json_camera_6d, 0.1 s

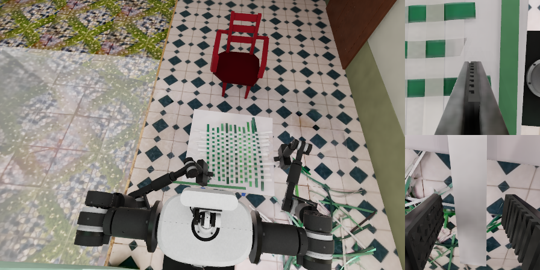R 520 190 1586, -2 50 87, 2 -87 50, 44. L 42 278 1497, 42 47 78, -5 86 -50, 0. Camera 1465, 3 -50 -87
{"right": {"position": [0.520, 0.190, 1.586], "rotation": [-1.000, -0.025, -0.008, 0.018, -0.867, 0.497], "gripper": 0.044}, "left": {"position": [0.042, 0.278, 1.497], "rotation": [0.907, -0.175, -0.384, -0.046, 0.864, -0.501], "gripper": 0.000}}

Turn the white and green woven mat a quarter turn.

{"right": {"position": [0.520, 0.192, 1.588], "rotation": [-1.000, -0.022, -0.009, 0.015, -0.867, 0.498], "gripper": 0.045}, "left": {"position": [0.042, 0.278, 1.497], "rotation": [0.907, -0.175, -0.384, -0.046, 0.864, -0.501], "gripper": 0.000}}
